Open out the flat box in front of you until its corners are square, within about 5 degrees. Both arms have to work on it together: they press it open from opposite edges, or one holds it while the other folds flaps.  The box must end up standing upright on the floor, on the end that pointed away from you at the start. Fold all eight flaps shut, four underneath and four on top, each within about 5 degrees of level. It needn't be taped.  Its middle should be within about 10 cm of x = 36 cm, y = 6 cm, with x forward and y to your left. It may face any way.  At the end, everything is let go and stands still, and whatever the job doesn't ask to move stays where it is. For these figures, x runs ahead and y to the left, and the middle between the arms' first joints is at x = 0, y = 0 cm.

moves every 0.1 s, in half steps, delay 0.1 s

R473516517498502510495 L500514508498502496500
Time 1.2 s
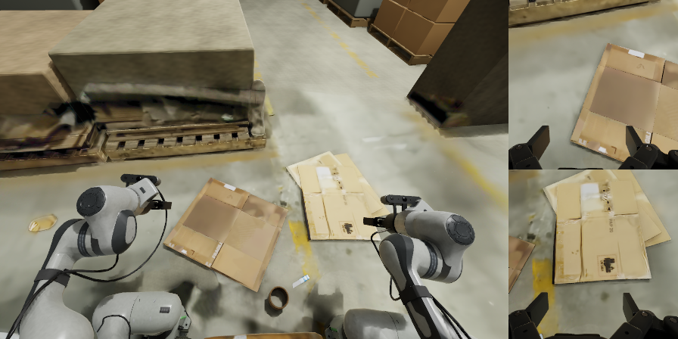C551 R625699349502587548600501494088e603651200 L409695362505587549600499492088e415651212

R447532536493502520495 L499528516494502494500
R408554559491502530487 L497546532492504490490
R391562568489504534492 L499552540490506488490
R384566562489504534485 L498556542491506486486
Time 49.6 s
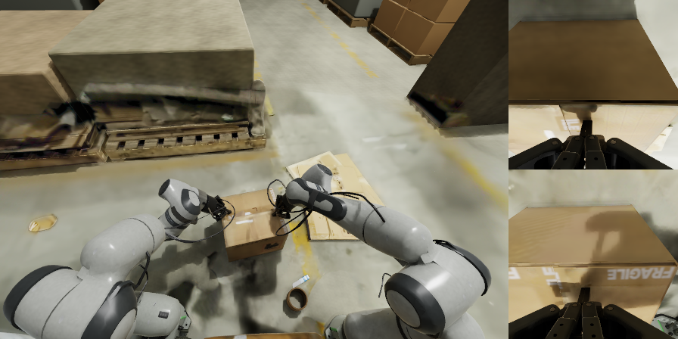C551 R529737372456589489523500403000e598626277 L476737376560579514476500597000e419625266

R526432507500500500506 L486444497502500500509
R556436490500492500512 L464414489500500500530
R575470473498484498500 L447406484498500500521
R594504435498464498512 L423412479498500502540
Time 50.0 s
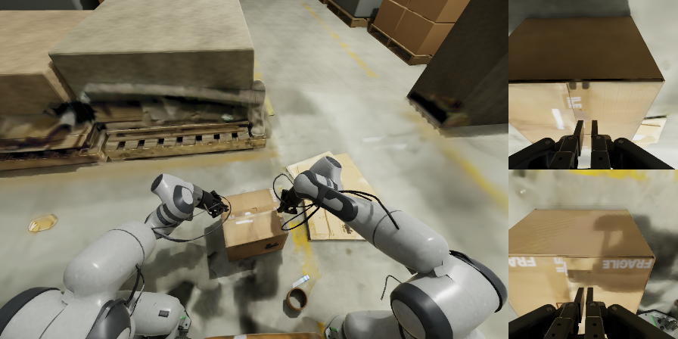C551 R539727371457589487528500404014e600625270 L470721375560578516476499597022e418626255

R601502408500446500506 L411420475498500502540
R599496377500434500509 L415446477498500502540
R591500369500428500505 L427462479498502500540
R552506378500434498507 L464488491498502500537
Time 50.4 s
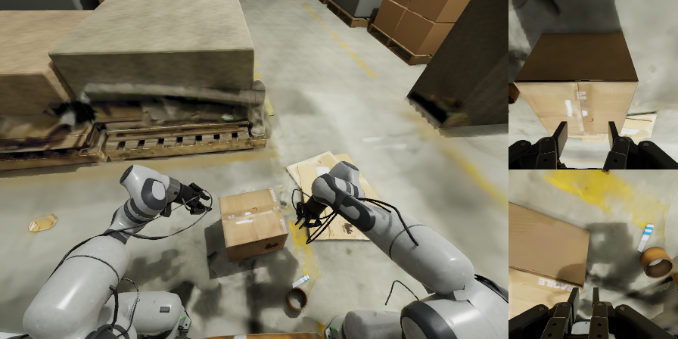C551 R557727351465589472564501424022e601624260 L455709371560578516476499597056e418629244

R528508391500442500500 L488498498498500500527
R504522398502446500500 L504504500500500502517
R498534400500448498500 L500502502500500502508
R491554404500450498500
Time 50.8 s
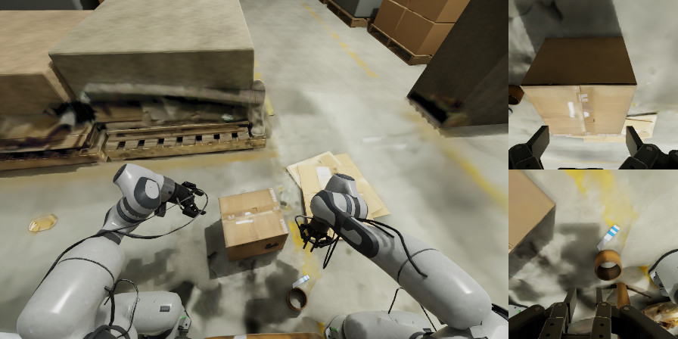C551 R562730328481590460591500459027e602625248 L452707370560579515476500597088e418630243

R485566403500450498500
R479584405502452500505
R473594405502454500505
R457606404502456502505
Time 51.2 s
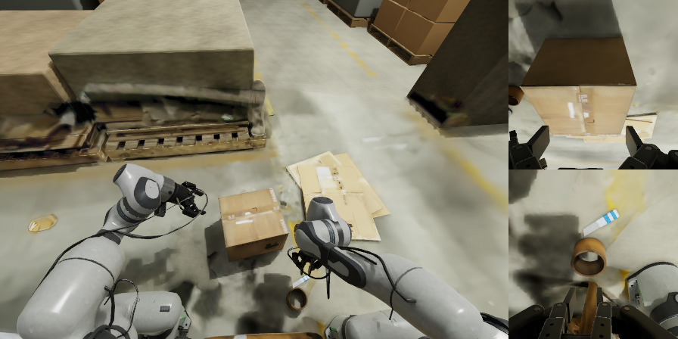C551 R558745307499590456600499496030e602626243 L452708370560579515476500597088e418630243

R447612404500456502500
R447598424500466500500
R452578444500476500500
R475534477500490502500
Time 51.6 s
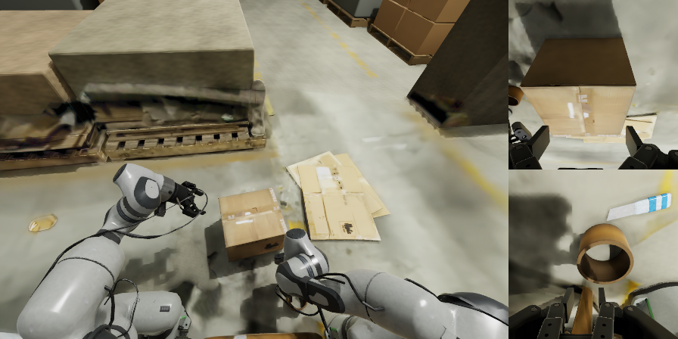C551 R549766289512590458597499525033e600625250 L452708370560579515476500597088e417630243

R490510492
R500494504
hold
hold
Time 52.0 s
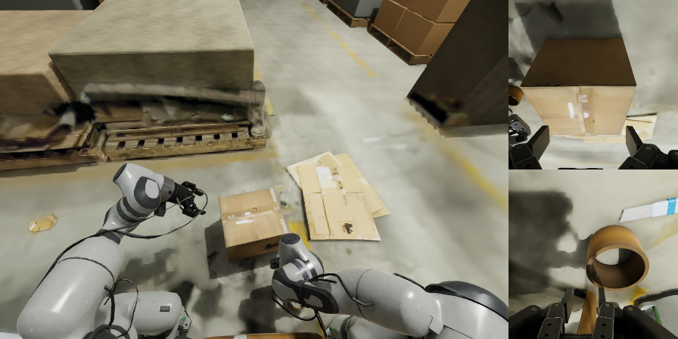C551 R547769287512590458596500528033e597625254 L452708370560579515477500597088e418630243

hold
R500518502
R502536508
R502556508
R502560506
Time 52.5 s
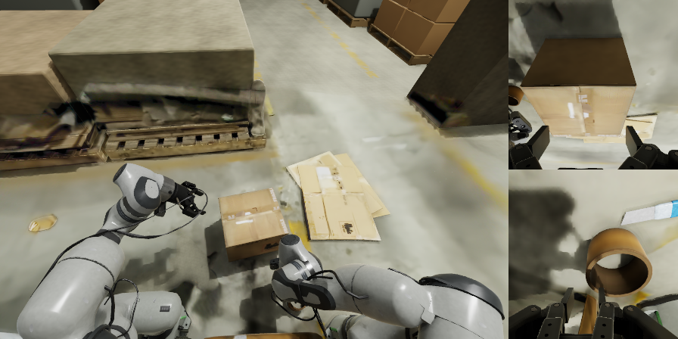C551 R547774288512590458596500527033e596625259 L452708370560579515477500597088e418630243

R500550502
R502540502
R502524504
R500516504
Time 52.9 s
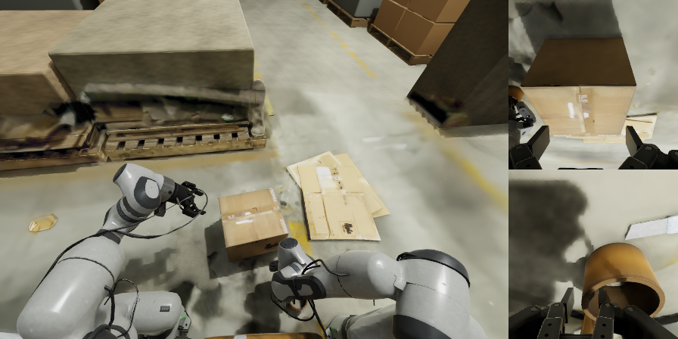C551 R547783288512590458596500528033e591626271 L452708370560579515477500597088e418630243

R500508502500500498467
R500504502500500498467
R500502502500500500469
R500500502502500500479
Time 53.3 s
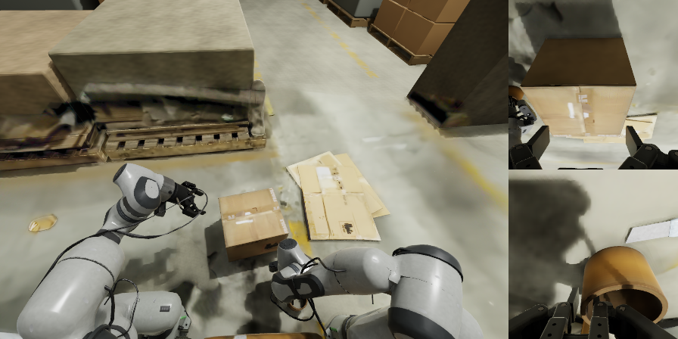C551 R547784288512590458596500528011e590627273 L452708370560579515477500597088e418630243

R500500502502500500488
R500500502500500500490
R500500502500500500490
R500500502500500500490
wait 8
R498494500
R496486500
R478482499
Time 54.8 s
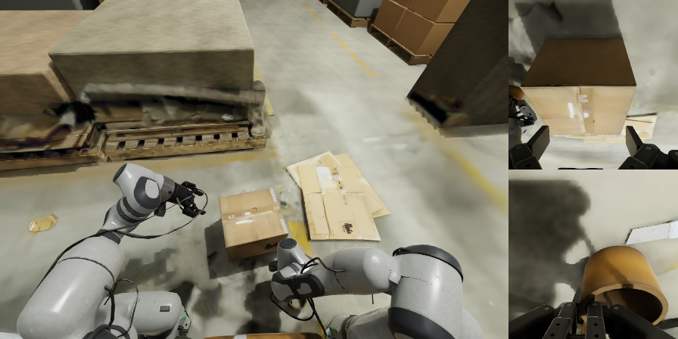C551 R547784288512590458596500528010e590627273 L452708370560579515477500597088e418630243

R462482501
R438492500
R428500501
R430506503
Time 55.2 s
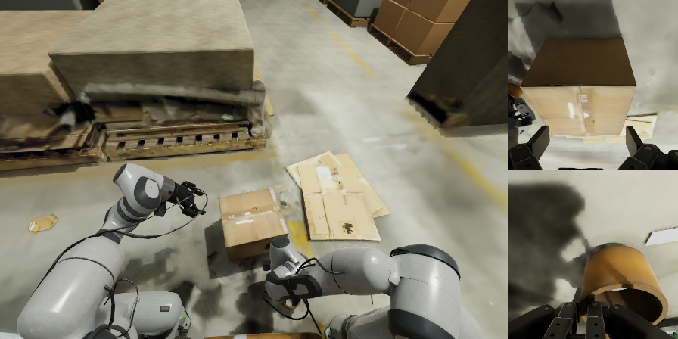C551 R537781289512590458596500528010e589627274 L452708370560579515477500597088e418630243

R436506504
R460508503
R476512501
R494512502
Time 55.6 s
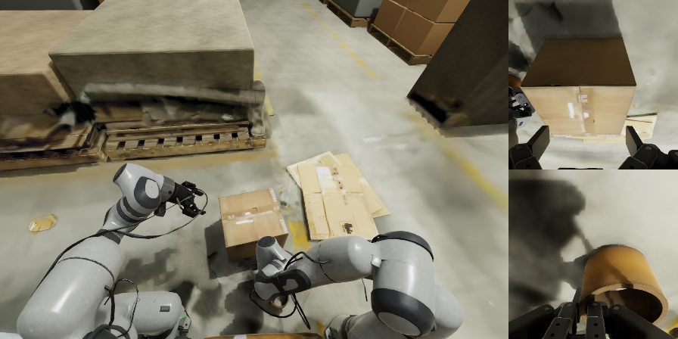C551 R526783289512590458596500528010e585630283 L452708370560579515477500597088e418630243

R498510502
hold
hold
hold
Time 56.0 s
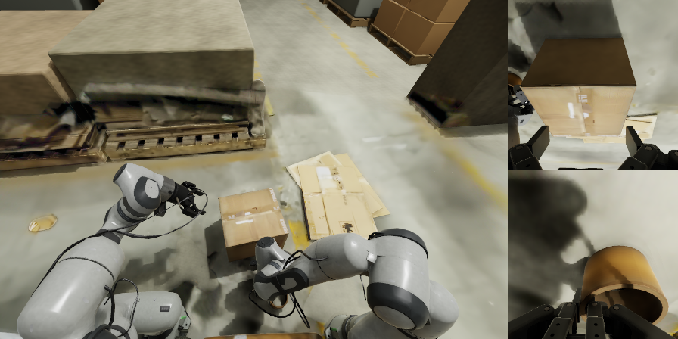C551 R526784289512590458596500528010e584631285 L452708370560579515477500597088e418630243

hold
R500500500500500500523
R500500500500500500523
R500500500500500500523
R500500500500500500514
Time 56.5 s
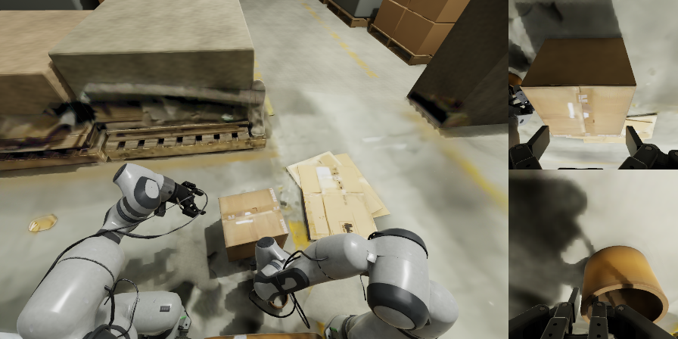C551 R525784289512590458596500528023e584631285 L452708370560579515477500597088e418630243

R500500500500500500505
hold
hold
hold
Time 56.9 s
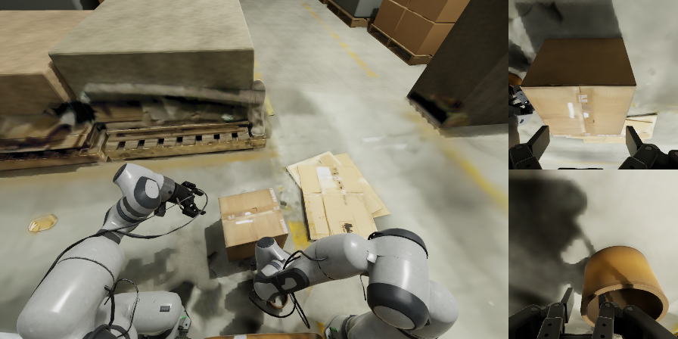C551 R525784289512590458596500528033e584631284 L452708370560579515477500597088e418630243

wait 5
R500488500
R500478500
R500446498500500500507
R500422496500500500507
R516400509500500500527
R531396519498500500522
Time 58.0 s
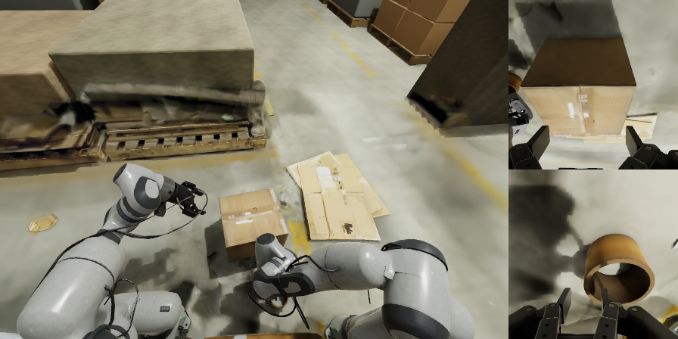C551 R526773290513590459596499528041e588628274 L452708370560579515477500597088e418630243

R563404532498500502539
R583414537498500502529
R587436531498500500528
R577454525498498500519
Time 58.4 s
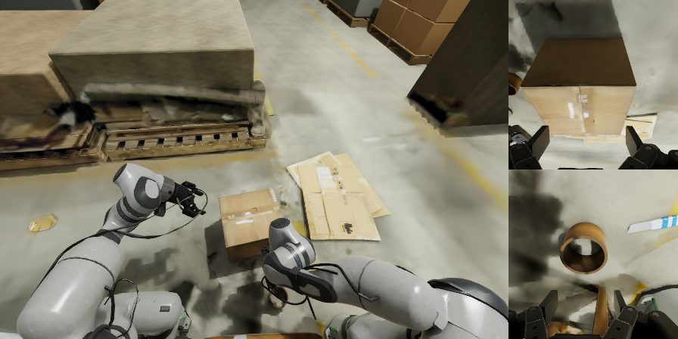C551 R539754297512590458596499528074e598625254 L452708370560579515477500597088e418630243

R542482514500498500509
R514494503
R498500496
R498500498
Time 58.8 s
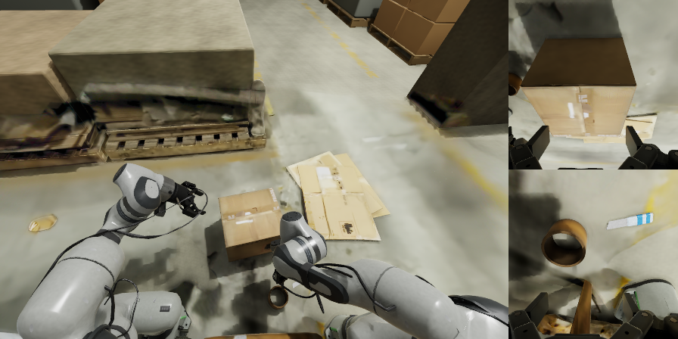C551 R546750300513590458596499528088e601625248 L452708370560579515477500597088e418630243

hold
hold
hold
hold
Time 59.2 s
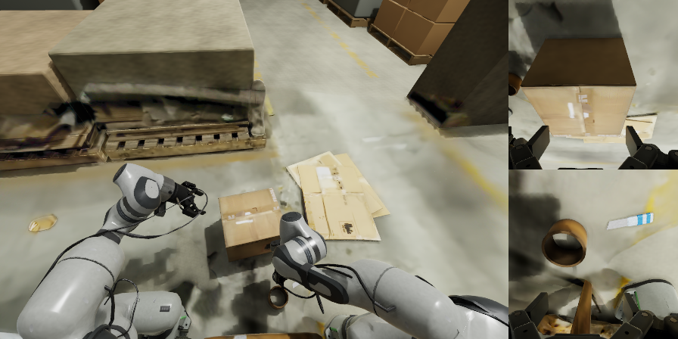C551 R546750300513590458596499528088e601625248 L452708370560579515477500597088e418630243

hold
hold
hold
hold
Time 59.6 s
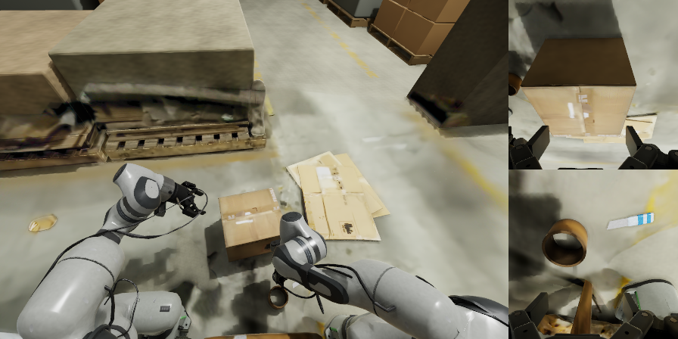C551 R546750299513590458596500528088e601625248 L452708370560579515477500597088e418630243

hold
hold
hold
hold
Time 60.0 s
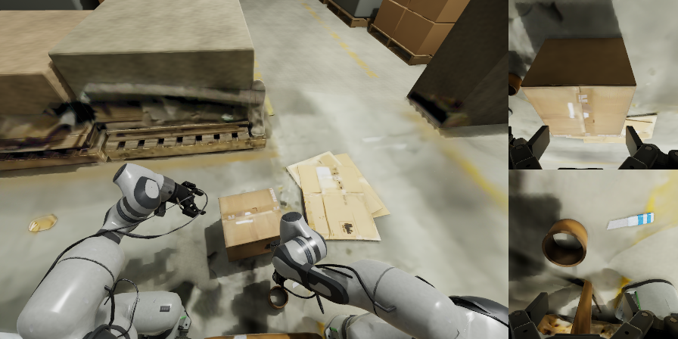C551 R546750299513590458596500528088e601625248 L452708370560579515477500597088e418630243

done
